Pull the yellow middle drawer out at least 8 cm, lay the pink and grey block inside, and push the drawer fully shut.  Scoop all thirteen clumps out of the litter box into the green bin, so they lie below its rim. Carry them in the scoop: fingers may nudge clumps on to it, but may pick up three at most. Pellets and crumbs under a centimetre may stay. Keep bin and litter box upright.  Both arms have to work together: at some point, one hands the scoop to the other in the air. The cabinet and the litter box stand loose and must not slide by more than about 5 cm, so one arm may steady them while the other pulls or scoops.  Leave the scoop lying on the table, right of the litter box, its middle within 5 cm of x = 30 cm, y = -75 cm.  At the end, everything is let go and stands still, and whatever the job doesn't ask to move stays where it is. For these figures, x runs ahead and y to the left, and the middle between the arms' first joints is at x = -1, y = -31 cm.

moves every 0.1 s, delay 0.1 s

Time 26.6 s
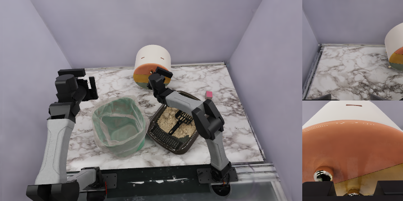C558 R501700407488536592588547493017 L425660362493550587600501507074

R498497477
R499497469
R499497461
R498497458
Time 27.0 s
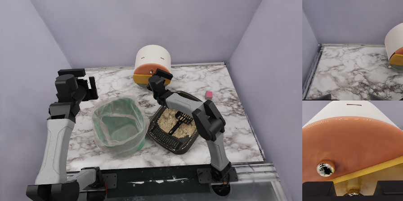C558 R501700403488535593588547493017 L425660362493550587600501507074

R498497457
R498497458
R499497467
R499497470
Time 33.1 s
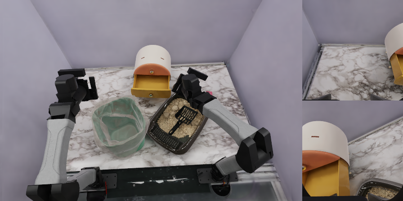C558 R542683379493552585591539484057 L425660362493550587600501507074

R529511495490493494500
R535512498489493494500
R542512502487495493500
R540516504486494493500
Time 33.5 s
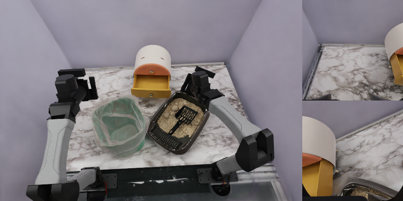C558 R553686380494560580593533482057 L425660362493550587600501507074

R536522502484493493500
R522521497486492495500
R523522496485493494500
R526521497485493494500
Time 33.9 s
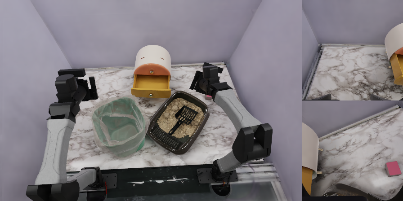C558 R566690384497569572594525479057 L425660362493550587600501507074

R533522501484493493500
R527519499487495494500
R528520497486494494500
R528521496485494494500
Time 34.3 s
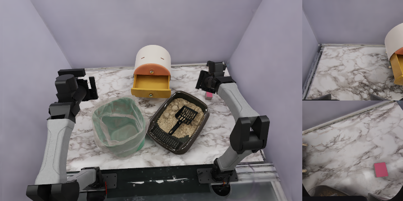C558 R575695386500578563596517478057 L425660362493550587600501507074

R533522500483493494500
R527519499487495495500
R528522497486495495500
R524522496486495495500
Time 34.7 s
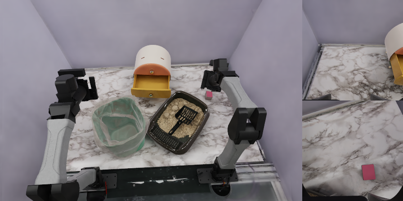C558 R585701389503585552597509479057 L425660362493550587600501507074

R524520500487495495500
R522518500489495496500
R516519498491496497500
R510517499494497498500
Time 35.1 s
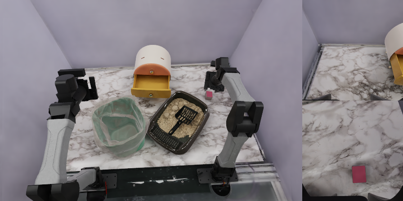C558 R591706390506590543598503481057 L425660362493550587600501507074

R505516501496497498500
R504514502497498499500
R504513503498498499500
R505512505
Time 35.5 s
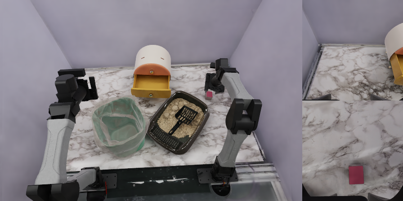C558 R593710390506592539598501483057 L425660362493550587600501507074

R505511506
R506511507
R506510507
R505508505
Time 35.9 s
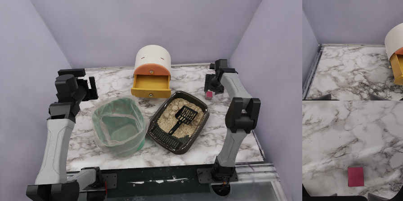C558 R593713391506592538599501483057 L425660362493550587600501507074

R504506504
R503505503
R503505502
R503505502
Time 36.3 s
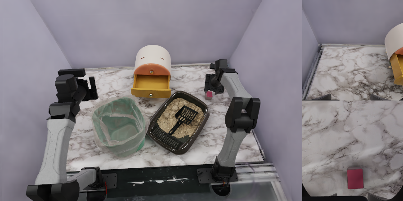C558 R594713392506592539599501483057 L425660362493550587600501507074

R503505501
R502504500
R500502500
hold
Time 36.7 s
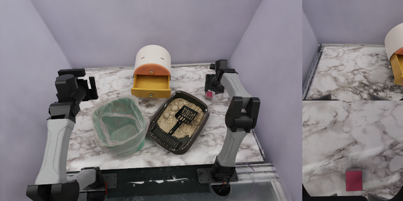C558 R594714393506592539599500484057 L425660362493550587600501507074

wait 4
R501513504501498499500
R503525509502496499500
R504531512502497499500
R503532512
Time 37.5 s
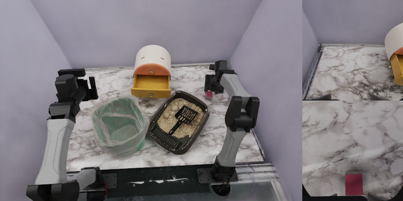C558 R595718394506591540599500485057 L425660362493550587600501507074

R503525513
R503518513
R503510510
R502504506
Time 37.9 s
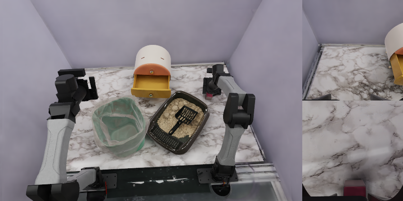C558 R595727397506591540599499487057 L425660362493550587600501507074

R501499503
R501498502
R501498501501500501466
R501499500501500501466
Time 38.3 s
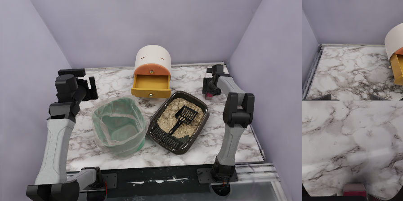C558 R595727398506591541599499487051 L425660362493550587600501507074

R501499500500500501480
R501499499500500500489
R500499499500500500489
R499499499500499500489
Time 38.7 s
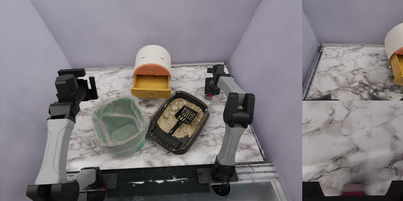C558 R596727398506591541599500486035 L425660362493550587600501507074

hold
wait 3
R499480499
R499461499
R499442499
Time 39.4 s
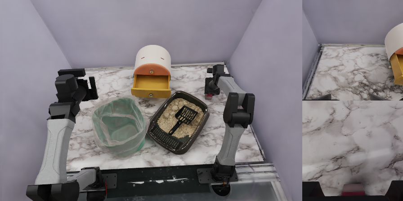C558 R596727398505591540599500487035 L425660362493550587600501507074

R499427502
R492425500504499500490
R484429493503497501490
R470438486502494502490
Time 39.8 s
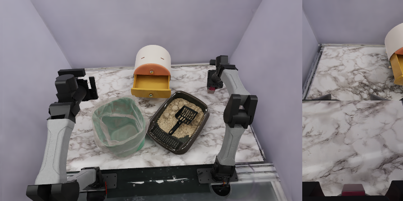C558 R596710400506590543599500487035 L425660362493550587600501507074

R456444485502490503490
R449453485503488504490
R449458487504489504490
R454461488506490504490
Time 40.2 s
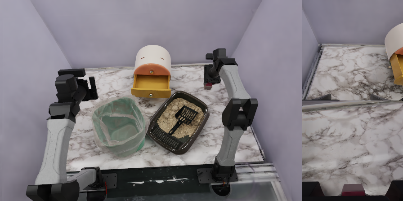C558 R584697397499590544600502497035 L425660362493550587600501507074

R471468492505494503490
R471467494506494503490
R468467493506493503490
R461464493507492504490
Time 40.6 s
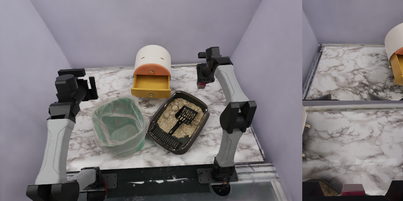C558 R573692395493588546600505506035 L425660362493550587600501507074

R468465494507494503490
R465463495508494504490
R464464495509495504490
R461465494508495504490
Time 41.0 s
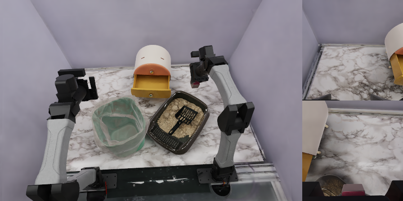C558 R563687393486587548599507515035 L425660362493550587600501507074

R456466495509496505490
R453467497509497505490
R458469499509499505490
R458471503510502505490
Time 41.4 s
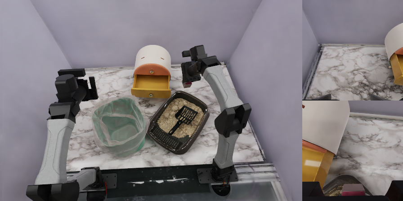C558 R549683391480584550597509523035 L425660362493550587600501507074

R458475506510504505490
R462479507509505504490
R460485510509507504490
R459491513509509505490
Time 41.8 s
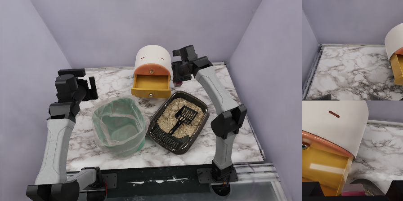C558 R535678389476580554596512525035 L425660362493550587600501507074

R462498515507510504490
R460503516506511504490
R459503517507512504490
R462500516507512504490
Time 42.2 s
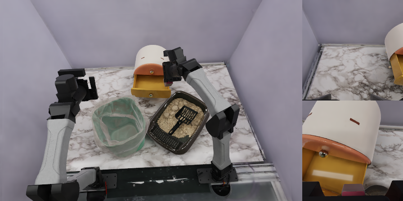C558 R523679390476577559597514521035 L425660362493550587600501507074

R464504517507511504490
R467509519507510504490
R476518521506509503490
R483523520505507502490
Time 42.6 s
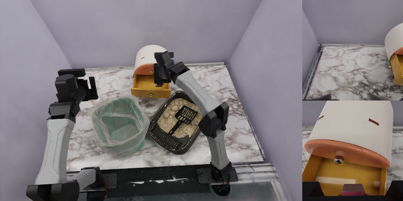C558 R511683392478574563598515516035 L425660362493550587600501507074

R489521518504505502490
R492521515503504501490
R492518514503504501490
R492517512502503501490
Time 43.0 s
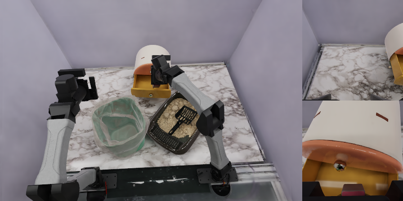C558 R508689396479573565598516514035 L425660362493550587600501507074

R494514510502503501490
R494513508501503501490
R494512507501503500490
R494513507
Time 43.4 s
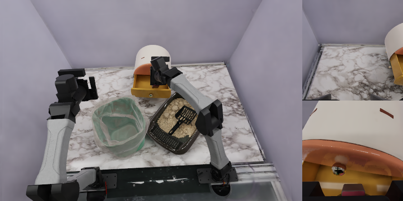C558 R507692397479572566598516514035 L425660362493550587600501507074

R494514507
R494514506
R495512505
R495511503
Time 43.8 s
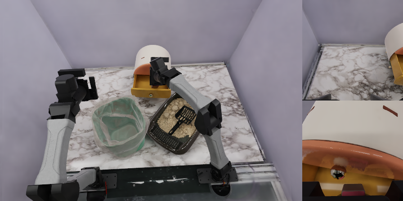C558 R506694399479572566598516513035 L425660362493550587600501507074

R496508503
R496508502
R496507502
R496507502
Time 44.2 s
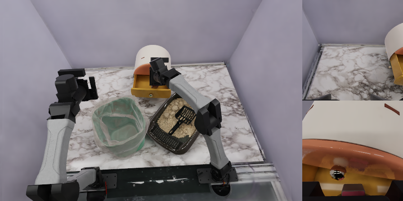C558 R506695399479572567598517513035 L425660362493550587600501507074

R497507501
R499505501
hold
R501498502
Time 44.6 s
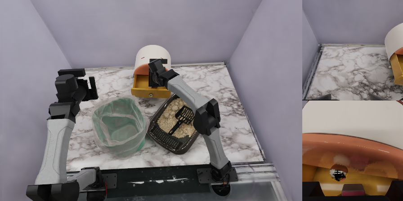C558 R505697399480572567598516512035 L425660362493550587600501507074

R501498501
hold
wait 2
R500499500500500501514
R500498500500500501514
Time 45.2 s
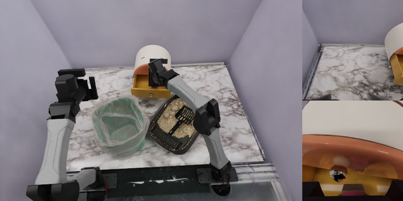C558 R505697399481572567598516511036 L425660362493550587600501507074

R500499500500500501512
hold
hold
hold
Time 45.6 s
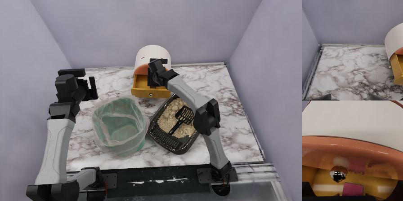C558 R505697399480571567598516511048 L425660362493550587600501507074

hold
R503485494
R507472490
R511458486
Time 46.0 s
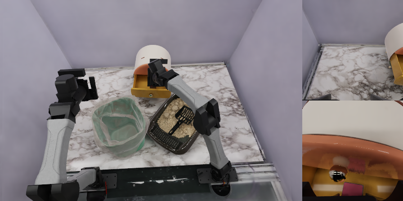C558 R505698399481572567598516511048 L425660362493550587600501507074

R513444483
R513435483503499502500
R514441473506499500460
R515454461507500498460
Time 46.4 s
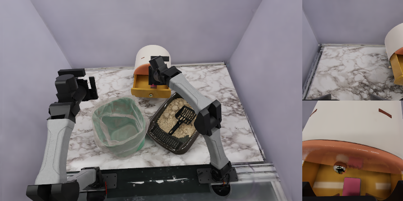C558 R507689396481573566598516511041 L425660362493550587600501507074

R515471459506500495466
R509483459508500494488
R504489463510501494500
R507494461511502493500
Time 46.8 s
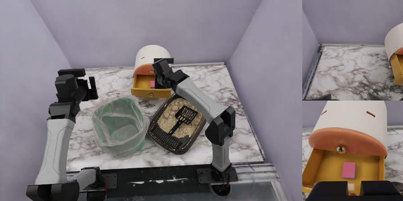C558 R512682382483571568599511512000 L425660362493550587600501507074

R506488477510502496500
R506495486511503498500
R504504492512503499500
R507521496511504498500
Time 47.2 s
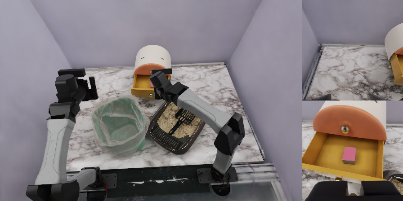C558 R513686371487568572599504514000 L425660362493550587600501507074

R503528502509503498500
R497518508509502500500
R497510518509501501500
R496508524509501502500
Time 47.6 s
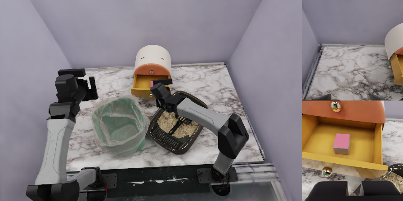C558 R515698369491566575599500512000 L425660362493550587600501507074

R498505531507500501500
R502506535504500499500
R506502542502500498500
R503495547
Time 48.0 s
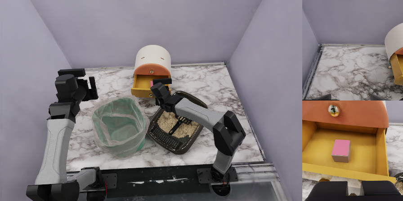C558 R515702376491563577599501511000 L425660362493550587600501507074

R499488551503498501500
R499487551503498501500
R498490536503497500500
R499492534502497499500
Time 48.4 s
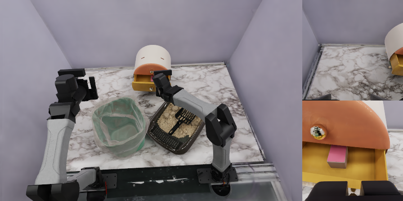C558 R516701391492562578600501509000 L425660362493550587600501507074

R500494536501497499500
R499494531501497499500
R503496527
R504497520
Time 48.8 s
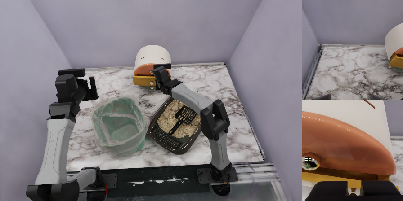C558 R515700401491560579600502510000 L425660362493550587600501507074

R501497519 L515501502499501500470
R501497519 L530502504498502500470
R502498516 L542503506497502500483
R502498512 L529503506
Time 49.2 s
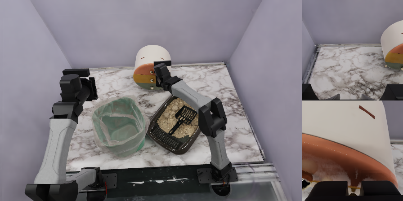C558 R516700406491560579599502510000 L432660363497550586600501503041

R501498509 L524503506497497500500
R501498508 L525503505496496500500
R501498508 L534502506496498500500
R501498508 L527502505497498500500
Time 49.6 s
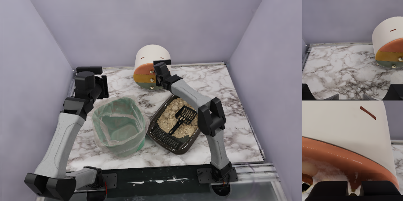C558 R516700407491561578599501511000 L444661365499552585600501500044

R501498508 L525503504497497500500
R501498507 L527504504496497500500
R501498505 L535503506496498500500
R501498503 L528503505497499500500
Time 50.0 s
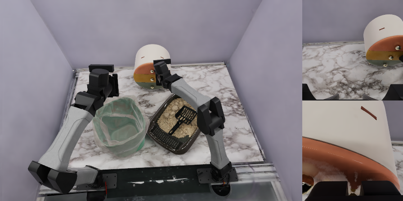C558 R516700408490561578599500512000 L455662367501554584600501498044

R502492493 L526505504496498501500
R503486484 L528504504496498501500
R504481475 L535503507496498501500
R504480475 L528504504497499501500
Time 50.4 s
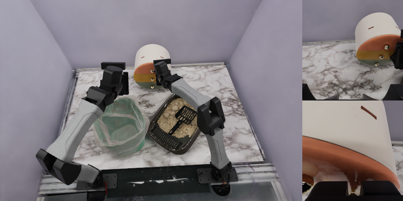C558 R516701408490562578599500512000 L466663370503557582600501496044

R510473473502500501540 L527507502496498501500
R516471471502499501540 L528508501496499501500
R522473465502498500537 L535507504496499501500
R527474466502497501515 L541511500495502501500
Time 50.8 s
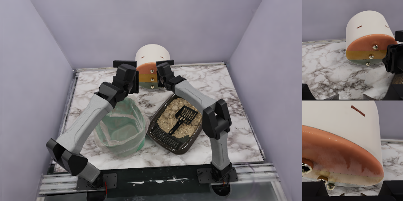C558 R520697402490562578599500512037 L477664371505559581600500493044

R533476468503496501500 L540514496494502502500
R535479471503496501500 L535516494494502502500
R536481471503495501500 L534517490495503502500
R533481470503494501500 L533519488495505502500
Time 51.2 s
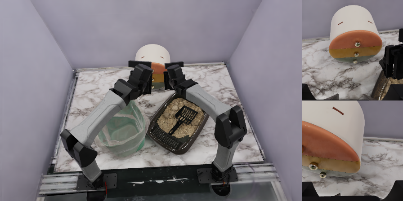C558 R531692394489561579599500514044 L492667371510562578599500488044

R531483470502493501500 L532520487495505502500
R531483469502493501500 L532521484496507501500
R531485469502493501500 L532523481496508501500
R531487468502492500500 L533525478495509501500
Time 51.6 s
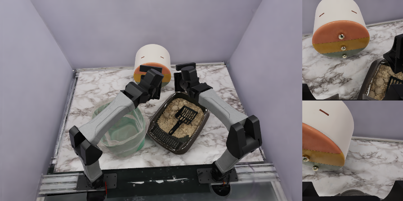C558 R544687388486559580598500517044 L503672366515565574598501480044

R530489467501492500500 L534529477495510500500
R529490468501492500500 L535532477495510500500
R528492467500492500500 L534535476495511500500
R518497471499493500500 L527526483496508499500
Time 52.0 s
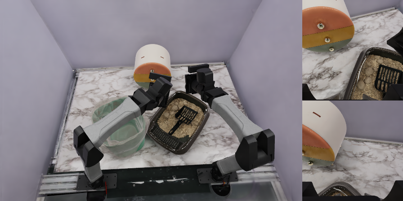C558 R556682382482556581598500521044 L512679358521569569595501470044

R518500469498493499500 L528524483497508499500
R520502467497492499500 L530524482497508498500
R525503463496492499500 L533530478496510499500
R520503468496494499500 L528527482496509500500
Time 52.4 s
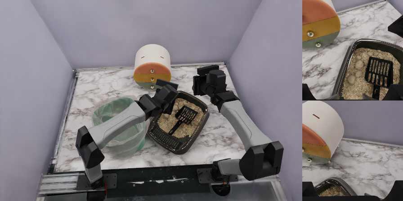C558 R565679378479553582597500525044 L520685352528570565592499462044

R518502467497493500500 L527529482496509500500
R519504465496492500500 L528529481496509499500
R524505461496492500500 L530532478496510499500
R516506467496494500500 L529538478496509500500
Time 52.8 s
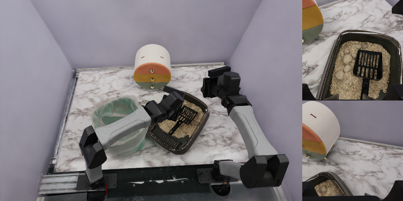C558 R575676373477552582596499527044 L527691346534573560589497454044

R500508474496493500500 L525540482496508500500
R489512481495493501500 L519538488497506500500
R489514483494495501500 L514527494498504499500
R491514484494496501500 L511522498
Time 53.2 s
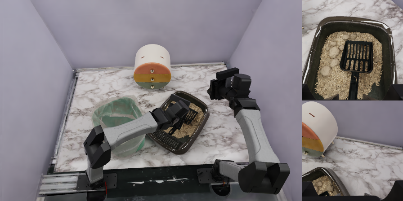C558 R580674370475551582595498530044 L534702340537575554585496447044

R492513485494497501500 L509519499
R493511487496498501500 L508521499
R495505491 L506522499
R498500496 L506520499
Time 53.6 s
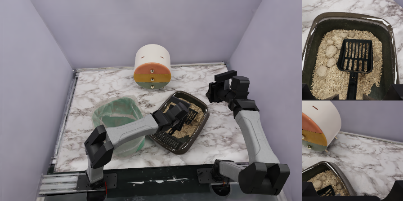C558 R578678366473555579595500532044 L535706340539575554584495446044

R500497500 L506519499
R500498502 L505519499
R500499502 L505519499
R500499502 L504519498
